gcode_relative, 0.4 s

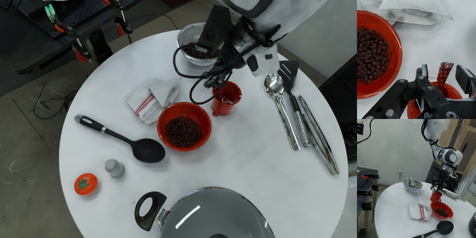R 640 51 116, -34 -14 -93, -37 93 0, 39. Camera 812 -285 579, -30 34 -89, 75 67 0

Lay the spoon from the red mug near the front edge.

G91 G1 X-0.5 Y-0.1 Z-0.2 A-0.1 B0.0 C-0.1 S0.0
